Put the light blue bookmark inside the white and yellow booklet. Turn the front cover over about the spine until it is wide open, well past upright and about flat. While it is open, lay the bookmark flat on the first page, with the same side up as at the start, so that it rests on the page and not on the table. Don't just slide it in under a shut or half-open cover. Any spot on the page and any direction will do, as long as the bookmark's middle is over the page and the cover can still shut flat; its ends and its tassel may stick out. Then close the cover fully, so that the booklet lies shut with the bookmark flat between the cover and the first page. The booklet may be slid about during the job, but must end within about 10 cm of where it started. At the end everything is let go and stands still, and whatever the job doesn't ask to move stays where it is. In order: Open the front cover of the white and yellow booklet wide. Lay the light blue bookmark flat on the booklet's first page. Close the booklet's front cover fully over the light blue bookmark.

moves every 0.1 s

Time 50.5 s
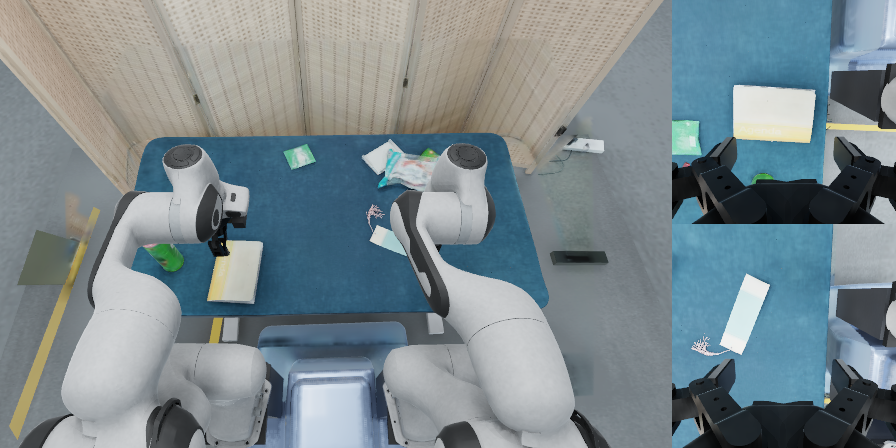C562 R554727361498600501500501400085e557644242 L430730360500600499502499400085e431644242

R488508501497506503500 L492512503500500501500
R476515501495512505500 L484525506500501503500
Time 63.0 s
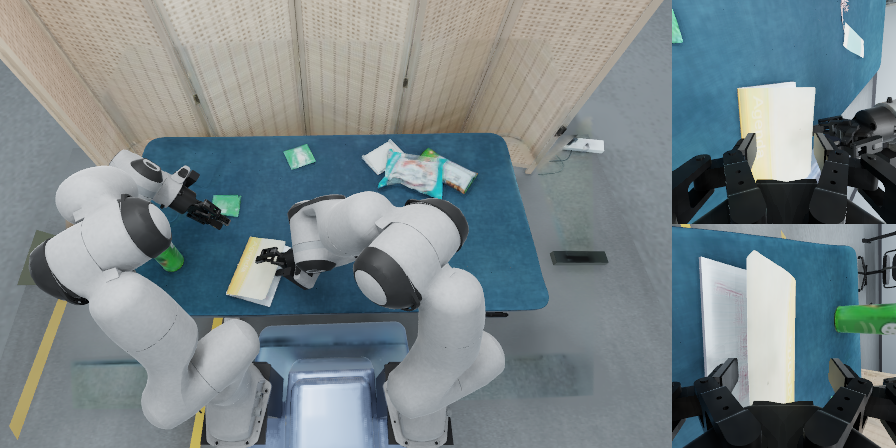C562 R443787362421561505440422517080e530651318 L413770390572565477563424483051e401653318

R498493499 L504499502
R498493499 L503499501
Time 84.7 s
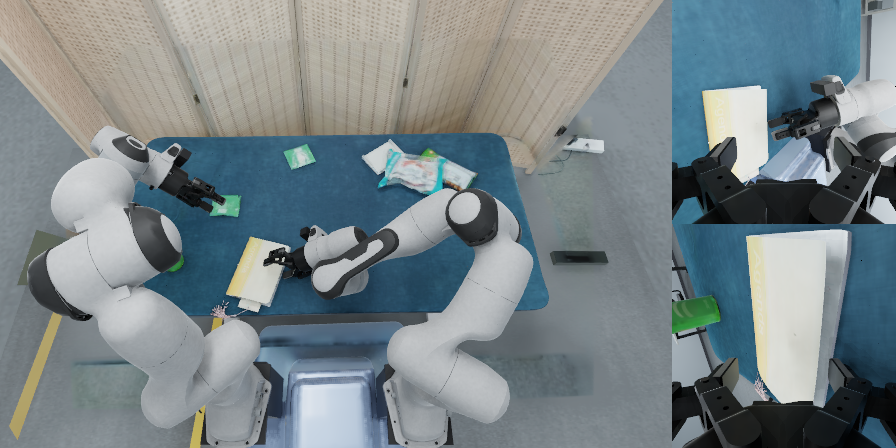C562 R450792361421561495561577483079e580690351 L415745391574564479562423482085e410645310

R520483493
R517471494
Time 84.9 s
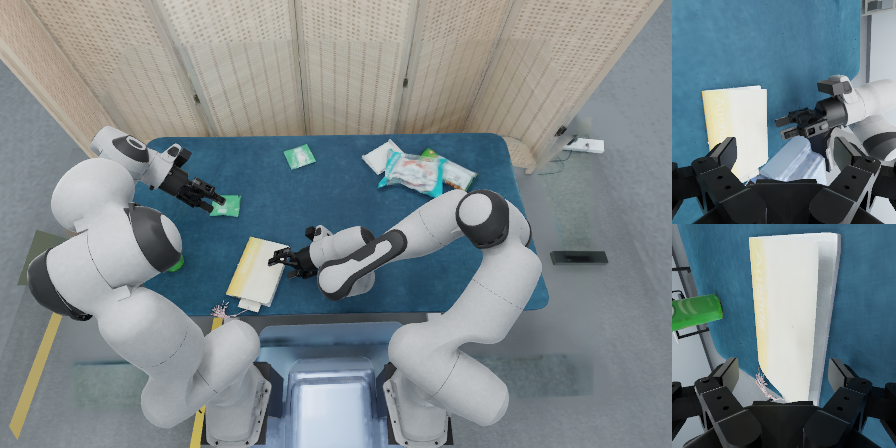C562 R454788360421561495561577483079e584687349 L415745391574564479562423482085e410645310

R512468495
R508470496
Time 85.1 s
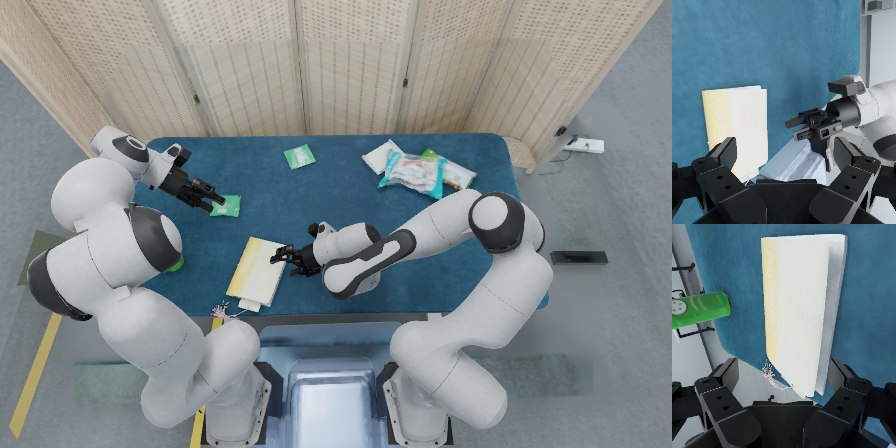C562 R456781360421561495561577483079e588682345 L415745391574564479562423482085e410645310

R506476497
R505482497
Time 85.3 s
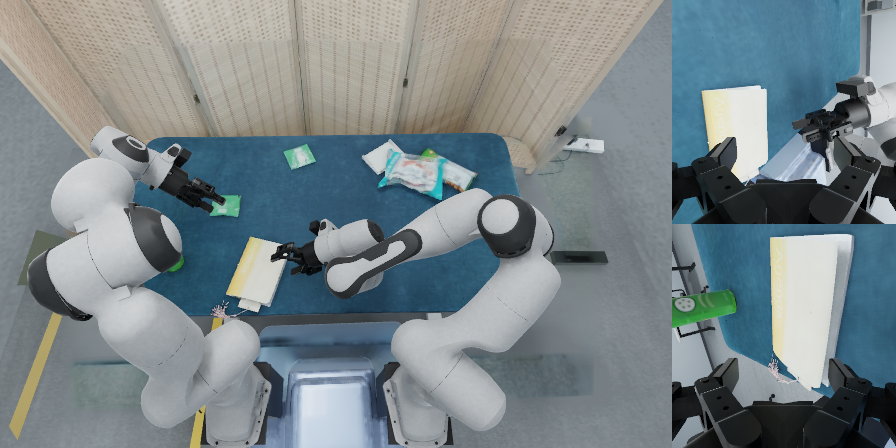C562 R457777359421561495561577483079e590679342 L416745391574564479562423482085e410645309

R504485498
R503488498
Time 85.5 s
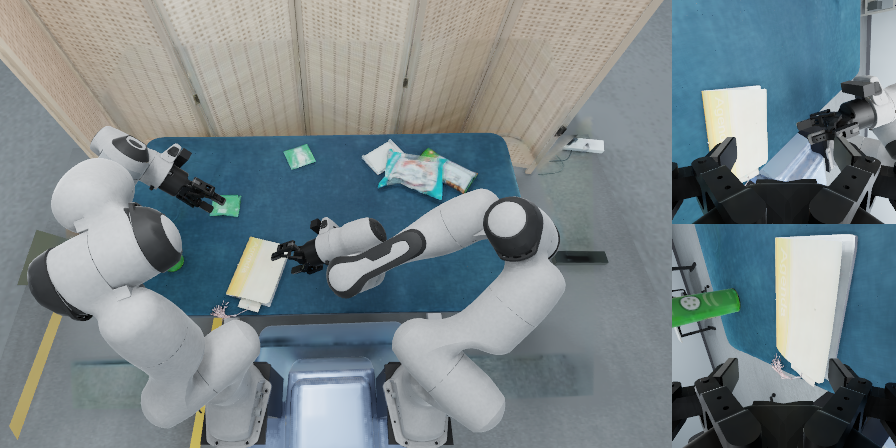C562 R458774359421561495561577483079e592677340 L416745391574564479562423482085e410645309

R503490499
R503492499
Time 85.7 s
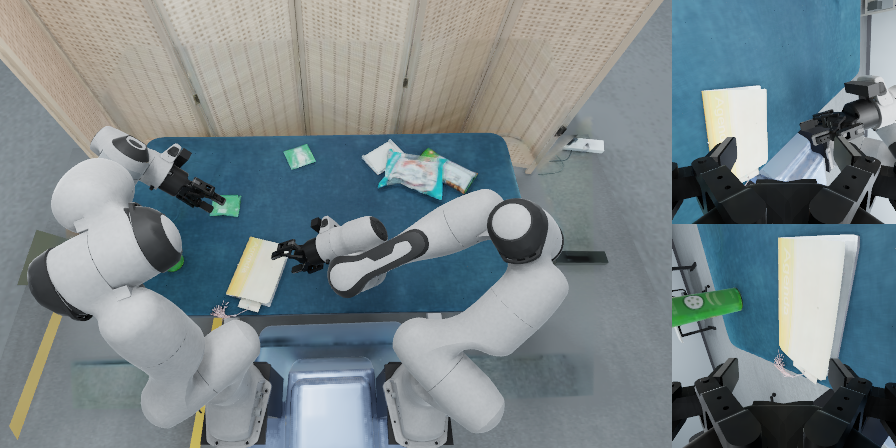C562 R458772359421561495561577483079e593676338 L416745391574564479562423482085e410645309

R503492499
R502492498
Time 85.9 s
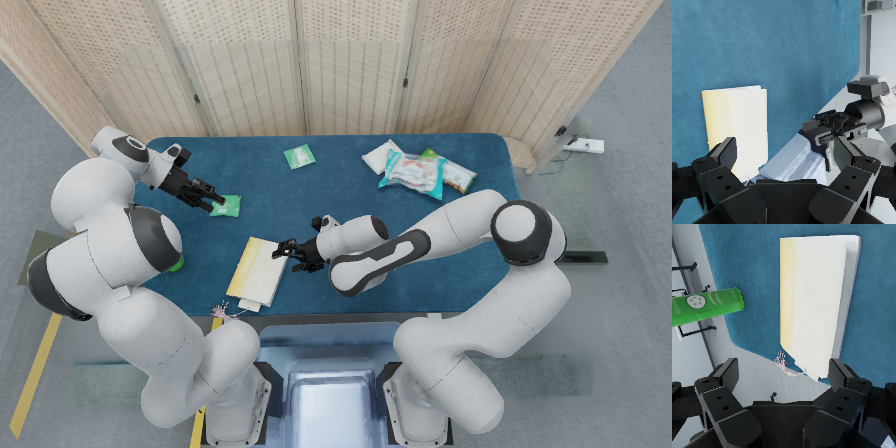C562 R459771359421561495561577483079e594675337 L416745391574564479562423482085e410645309

R502492499
R502494499
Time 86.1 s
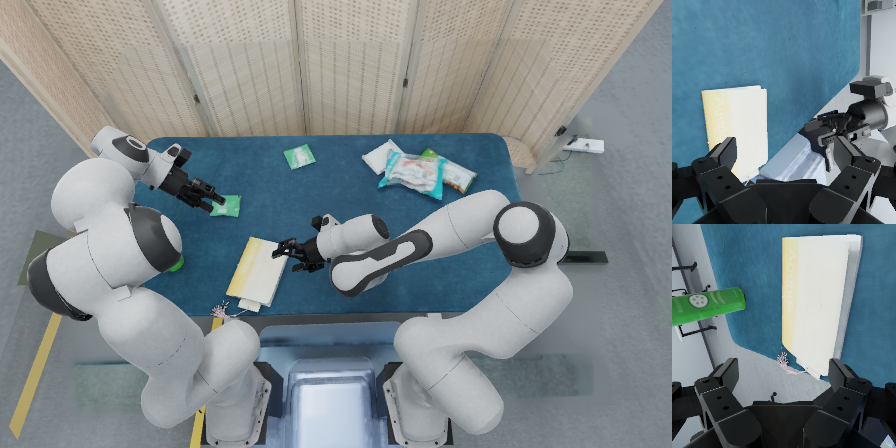C562 R459769359421561495561577483079e595675336 L416745391574564479562423482085e410645309

R501497499
R501499499
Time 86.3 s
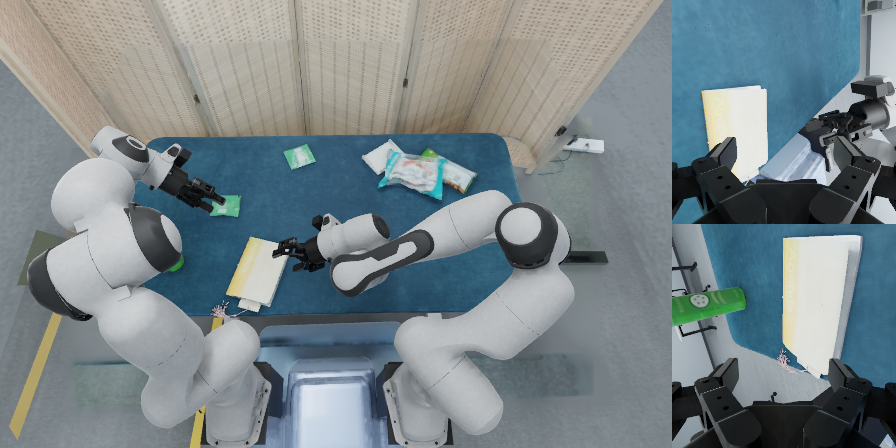C562 R459769359421561495561577483079e595674336 L416745391574564479562423482085e410645309

hold
hold
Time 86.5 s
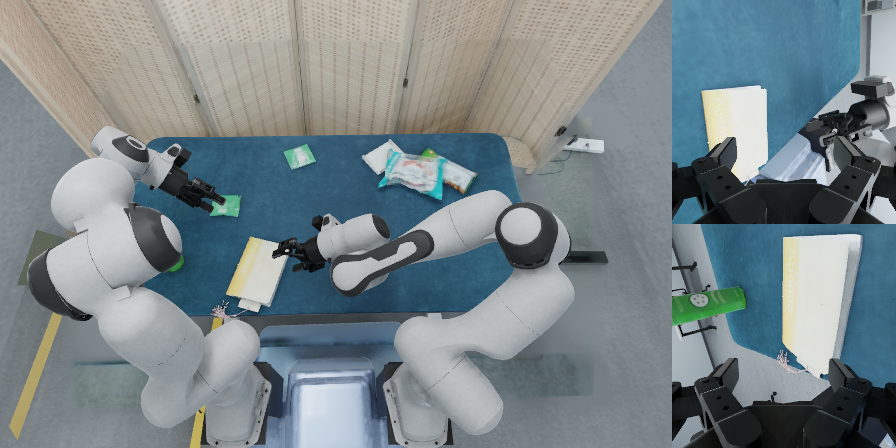C562 R459769359421561495561577483079e595674336 L416745391574564479562423482085e410645309

hold
hold
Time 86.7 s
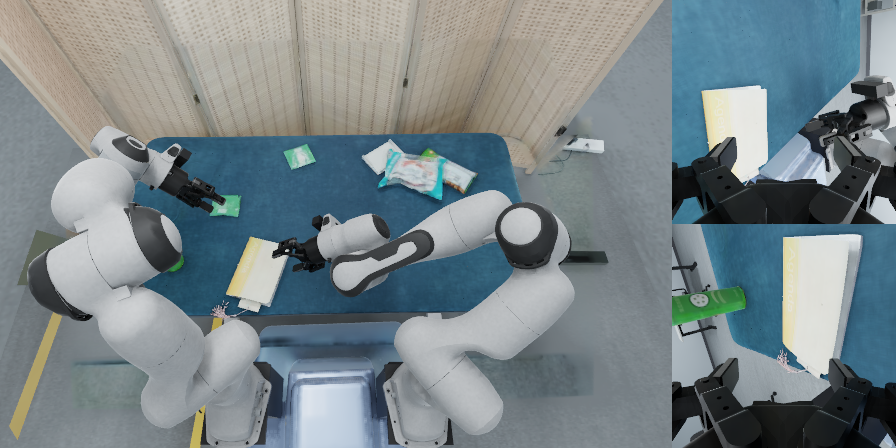C562 R459769359421561495561577483079e595674336 L416745391574564479562423482085e410645309

hold
hold
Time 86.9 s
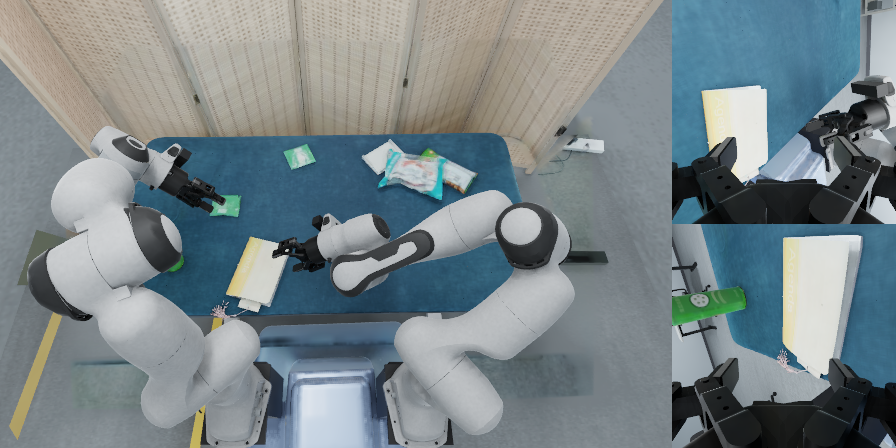C562 R459769359421561495561577483079e595674336 L416745391574564479562423482085e410645309

hold
hold
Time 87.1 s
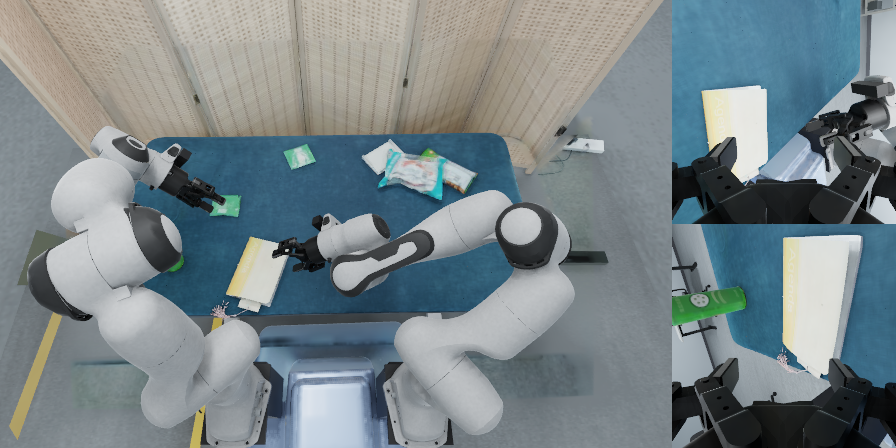C562 R459769359421561495561577483079e595674336 L416745391574564479562423482085e410645309

hold
hold
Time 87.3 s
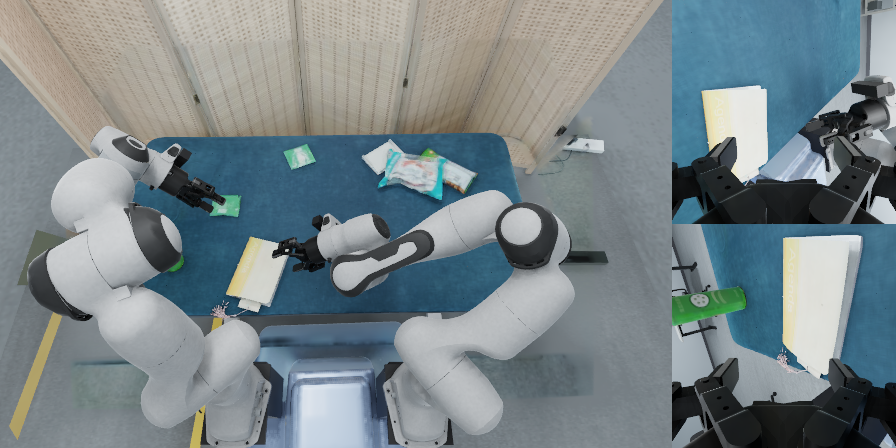C562 R459769359421561495561577483079e595674336 L416745391574564479562423482085e410645309

hold
hold
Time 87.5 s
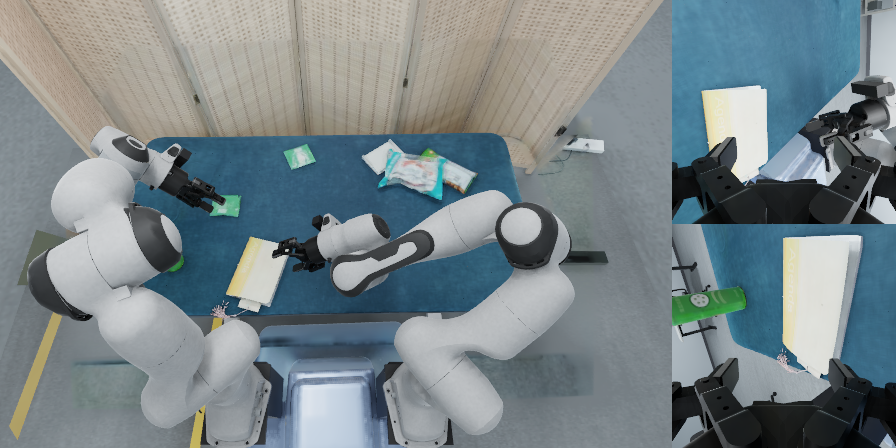C562 R459769359421561495561577483079e595674336 L416745391574564479562423482085e410645309

done
